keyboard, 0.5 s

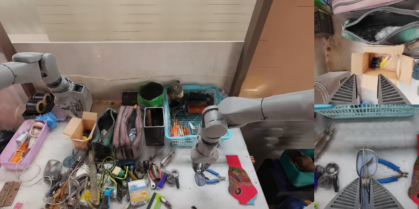R 178 804 450, 0 100 6, 100 0 -4, 19. L -378 682 685, 3 96 28, -12 28 -95, 47. Camera 883, 0 68 73, 100 0 0

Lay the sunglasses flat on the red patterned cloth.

R> d28 s3 x7
